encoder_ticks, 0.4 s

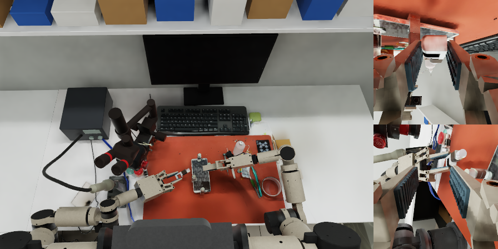R joints 129 -91 82 72 -107 92 11, 337 -129 150, -5 93 -35, 20 -34 -92, 32. L joints 53 77 -2 -107 4 44 133, 326 -1 73, 44 -78 -45, 87 49 1, 24. Camera 7 -23 1190, 45 -2 -89, -3 -100 1
3515,1010,2979,2871,833,3100,2176,32,2650,2930,2026,826,2091,2544,3557,24

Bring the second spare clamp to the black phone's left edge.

3515,1010,2979,2871,833,3100,2176,32,2716,2937,2000,840,2195,2491,3540,13
